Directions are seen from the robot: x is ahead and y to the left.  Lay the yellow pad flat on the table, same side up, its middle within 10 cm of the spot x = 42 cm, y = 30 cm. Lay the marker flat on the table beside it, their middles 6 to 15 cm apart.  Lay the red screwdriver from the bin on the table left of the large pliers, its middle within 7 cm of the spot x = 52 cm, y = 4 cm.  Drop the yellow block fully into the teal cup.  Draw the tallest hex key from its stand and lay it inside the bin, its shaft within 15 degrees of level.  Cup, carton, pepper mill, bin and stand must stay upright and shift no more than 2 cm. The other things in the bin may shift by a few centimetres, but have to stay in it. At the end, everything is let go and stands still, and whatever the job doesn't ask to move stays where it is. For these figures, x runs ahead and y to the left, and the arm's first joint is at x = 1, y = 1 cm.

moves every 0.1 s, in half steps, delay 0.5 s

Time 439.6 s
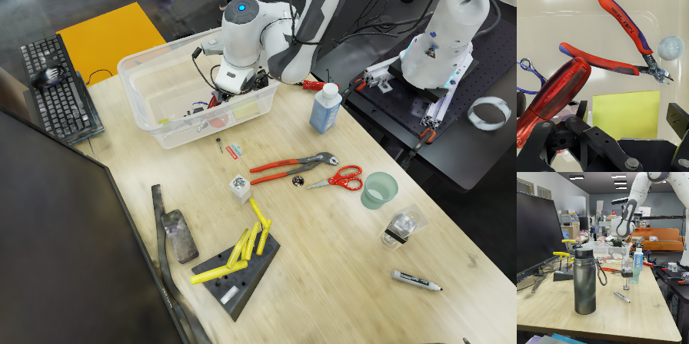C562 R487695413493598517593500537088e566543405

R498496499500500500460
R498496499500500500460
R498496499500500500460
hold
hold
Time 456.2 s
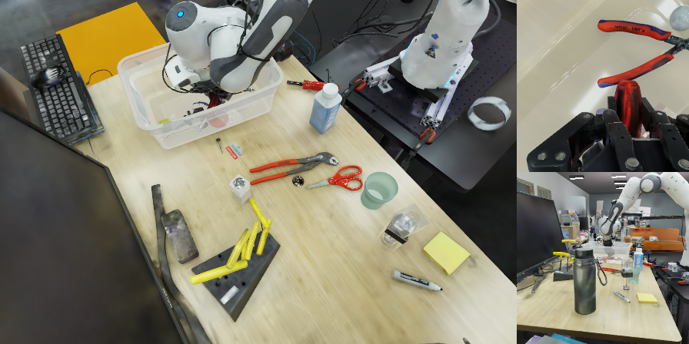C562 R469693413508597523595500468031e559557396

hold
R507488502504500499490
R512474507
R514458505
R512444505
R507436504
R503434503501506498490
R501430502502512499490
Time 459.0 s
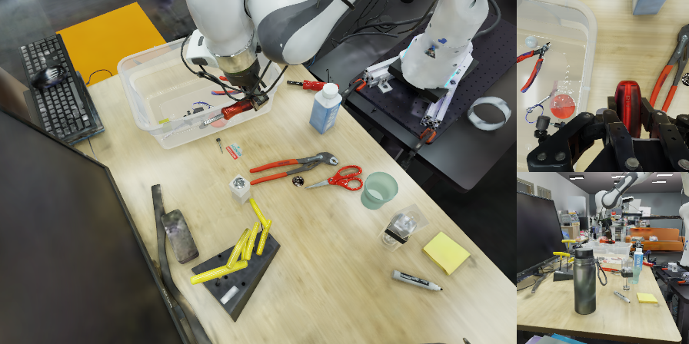C562 R501654375518597516555504417031e589530397

R612578382496538499490
R586592393498536499490
R564606403498534499490
R535614429499526498490
R514616451499518498490
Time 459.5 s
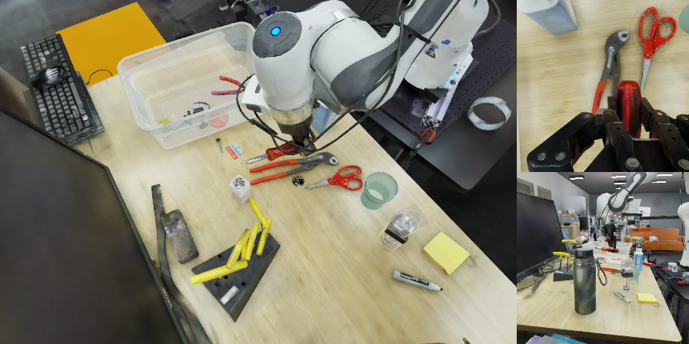C562 R528664350521597511539502408031e596528395

R496604470500512500490
R483592475500510500490
R479572485500506500490
R481558492502504499490
R481540492
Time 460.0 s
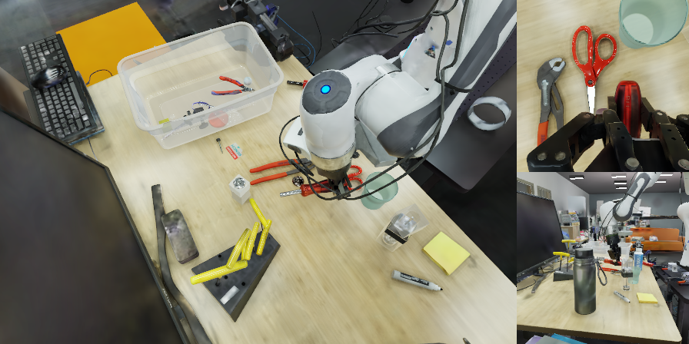C562 R546678333524597504524498403031e598532386

R482528488
R483518484
R483516482
R483514484496504499515
R483516484498504499515
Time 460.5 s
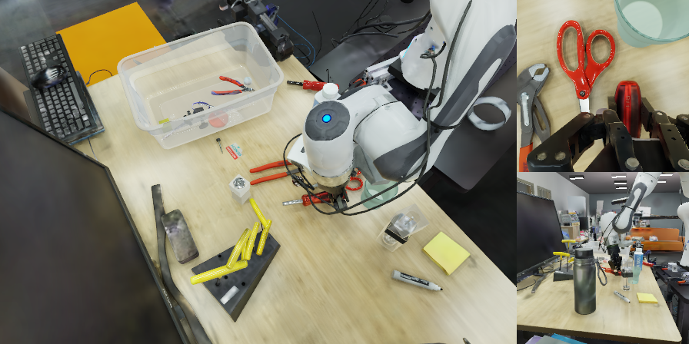C562 R548691333523597506521501402031e596539378

R484516488498502499515
R490514492500500500508
R495512497
R502506499
hold
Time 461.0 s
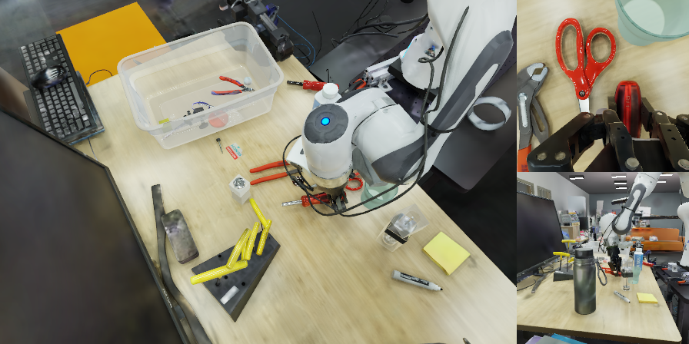C562 R547692333523597505520501402035e595540377

R502496501
R502494501
R502494501
R502494501
R502494501
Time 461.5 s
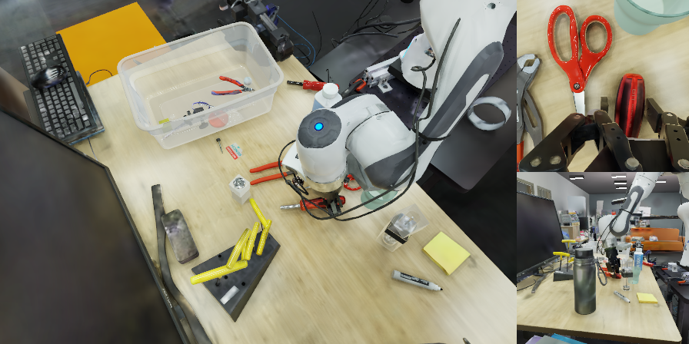C562 R545694331523597505519500402046e594542375

R502494501
R502494501
R502494501
R502494501
R502496501
R503496503
R503498503
R503498505
R503498505
R503500505
R502500506
R501500504
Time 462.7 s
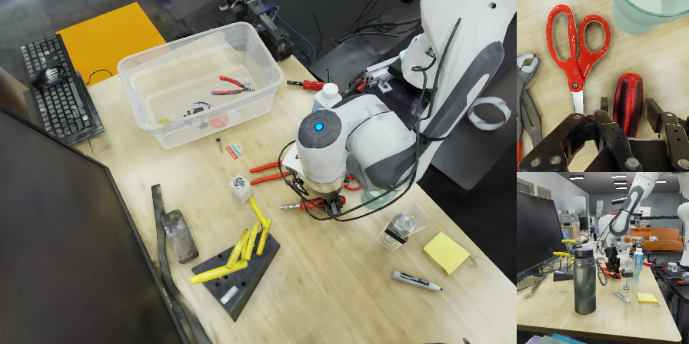C562 R545694331523597505519500402046e594542375

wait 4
R497482505
R496464507504500501500
R484432502500500500494
R476406494496500499494
R451378486482498501500
R429362481467494500500
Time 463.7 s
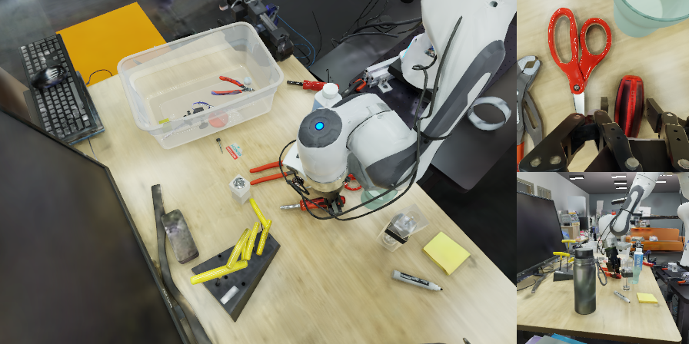C562 R545694331523597505519500402046e594542376

R410362478451488502500
R398370481438486502500
R393384478430484502500
R395396476429482504500
R396406467427480507500
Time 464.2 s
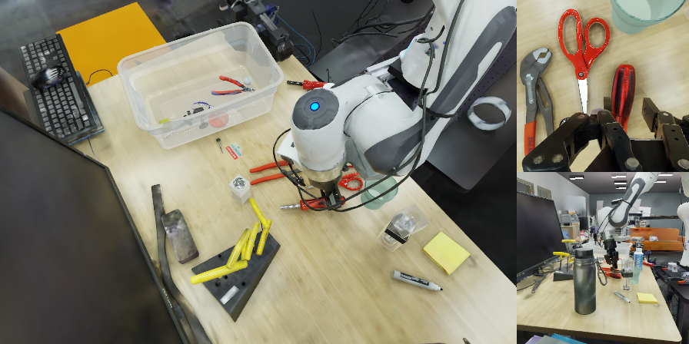C562 R541681330523597501521496402040e596536382

R397412461428480510500
R395418455428482510500
R393424453429482512500
R389432448429482514500
R383442446429484514500
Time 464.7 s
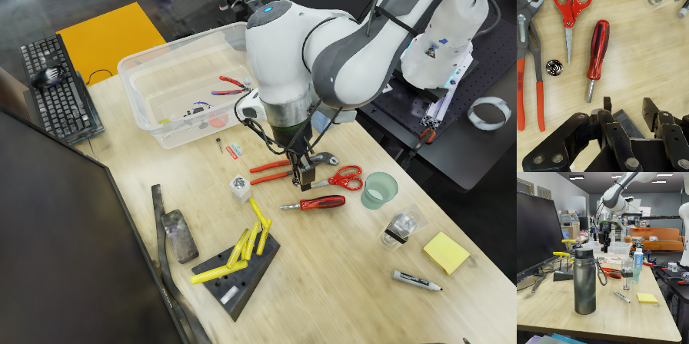C562 R523657328523591465529460413040e593529397

R388458444433486513500
R393472447439486512500
R409488453453490510500
R425498459465492509500
R446508468479494506500
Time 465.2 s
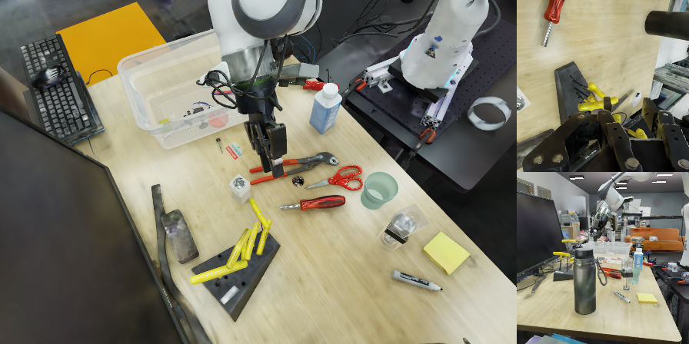C562 R507638322523567430541428444040e587529402

R462512475486496504500
R470514481492498502500
R476514486
R476516488
R477516490
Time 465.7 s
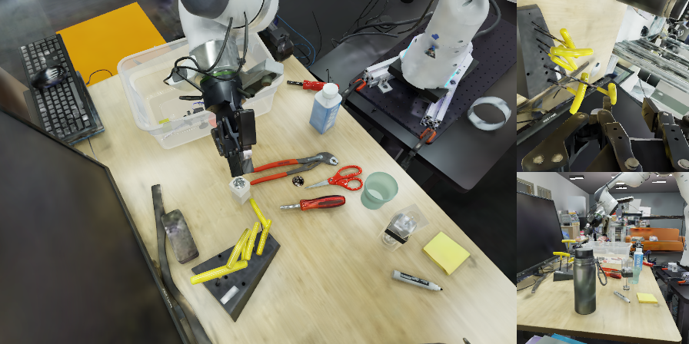C562 R494630317525543413549417473040e576536402

R480518493
R484516496
R491510496
R497502497
R501494498
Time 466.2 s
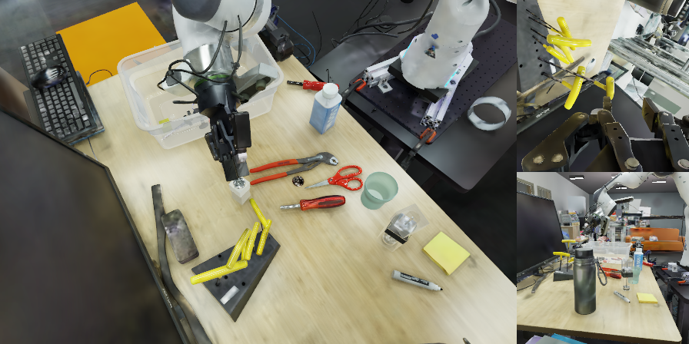C562 R492629315526540412551417477040e573538401

R504492499
R504494501
R505496503
R507496502
R507496502
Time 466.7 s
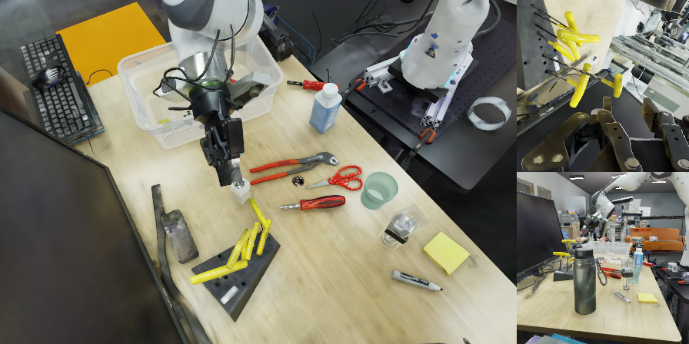C562 R489632314526539412550417478040e570541400

R507496502
R507496502
R507496502
R507498504
R507500504
R505502503
R505502503
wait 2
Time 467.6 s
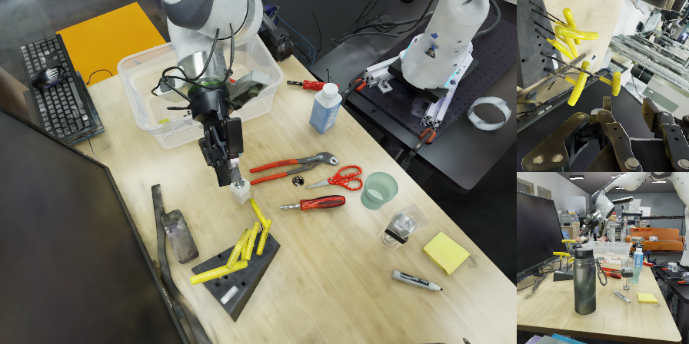C562 R489631314526539412551417478040e570541400

hold
hold
R496502501
R499510488502496499500
R499518473500492500500
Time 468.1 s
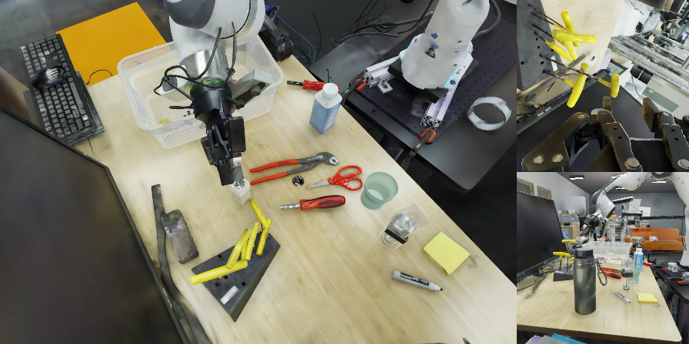C562 R490631314526539412550416478040e571540401

R503534448501488502500
R503550423499484502500
R500558411499486502500
R495562408499490502500
R491556420499494502500
R490546428
R488534439
R486528448
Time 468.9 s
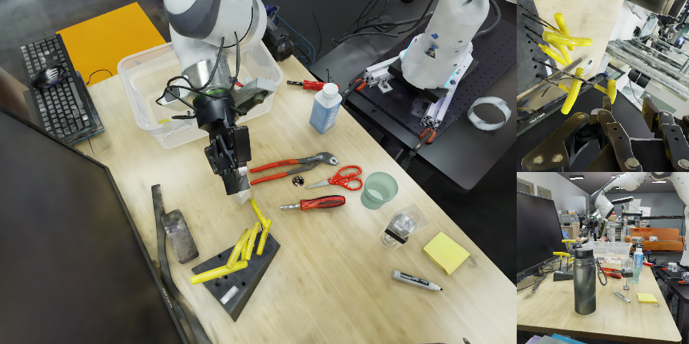C562 R493633308529539413551416480040e571542398

R491522459
R496520468498500501500
R494518477
R489514482
R486514485
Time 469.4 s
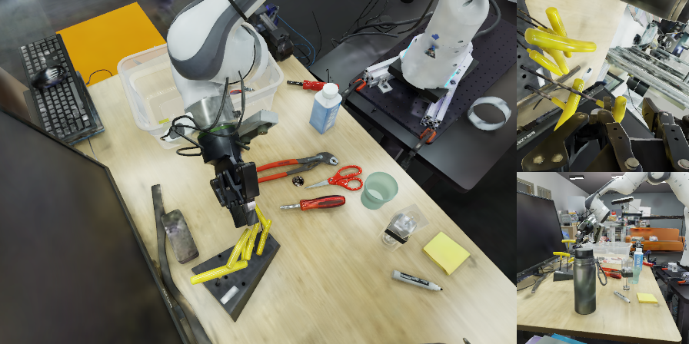C562 R497640297533540414552417481040e568548393

R484514486
R484514486
R484514486
R484512488
R487508489
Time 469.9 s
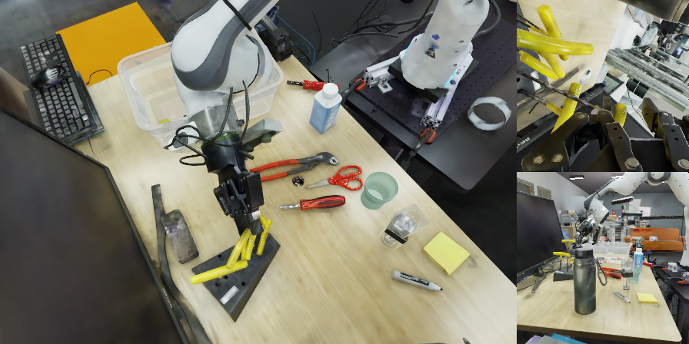C562 R499642294534540415552417482040e568549391

R490504494496500499460
R493500498498500501460
R497496503498500501464
R501494504498500501474
R504502507500498500484
R506504507502498499485
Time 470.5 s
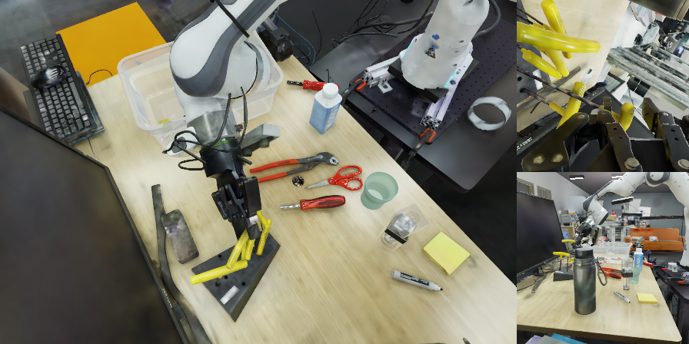C562 R497643292533540414552417482038e567550390

R506502507502498499485
R506502507
R506502507
R506502507
R506502507
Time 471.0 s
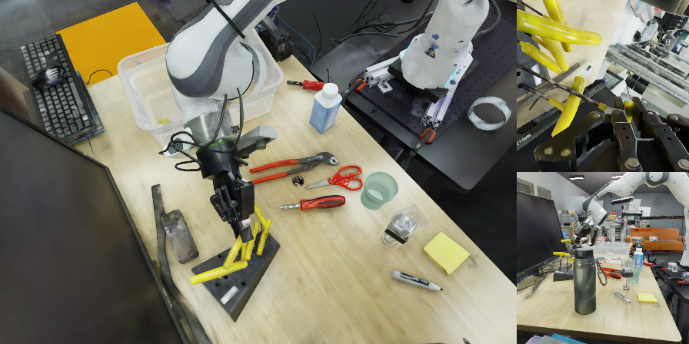C562 R496643291533538414552416483015e566551391

R506502507
R506502507
R505502505
R505502505
R505502503
R505502503
R502502501
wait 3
R504486501
R506472500
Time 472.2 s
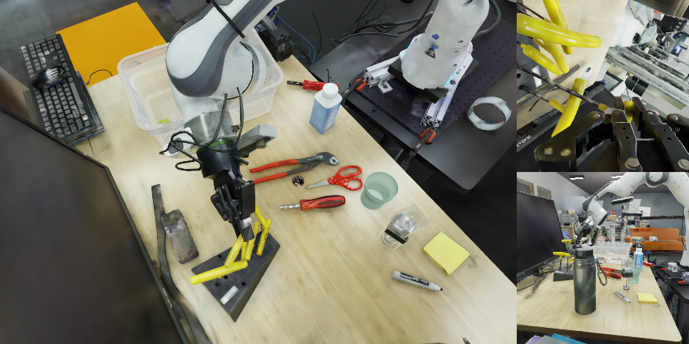C562 R496643292534538414552416483015e566551391

R510440499
R512410499
R515364496
R521330494
R526306495
R530296496
R523320509501506498490
R516348521507508496490
R493390551521518493490
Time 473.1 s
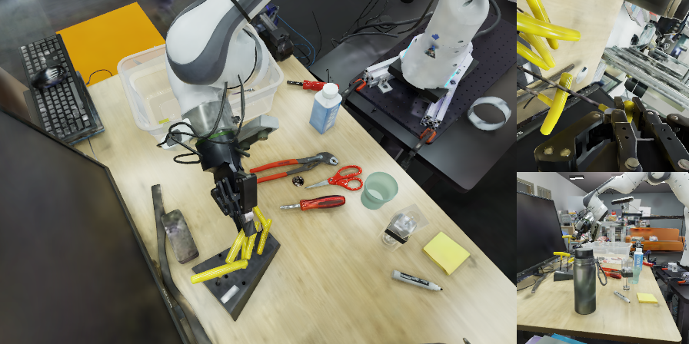C562 R497634292534540415552417482015e569547393

R474420575533526491490
R451454599545534488490
R438476611550540487490
R433500615554544486490
R428516614554546486490
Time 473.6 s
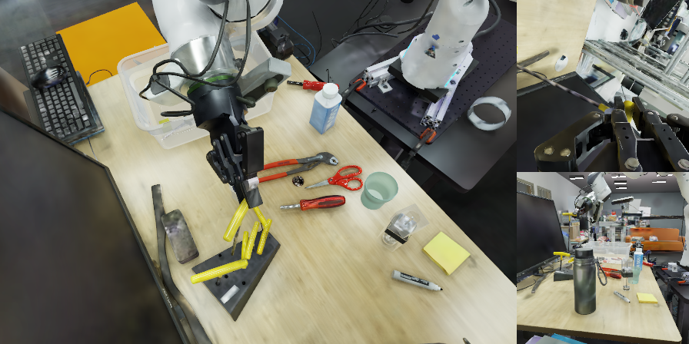C562 R500605294533543416552417478015e580534399

R429530609554548486490
R427536608554548486490
R426540604553548488490
R422540599551546489490
R421542587546544492490
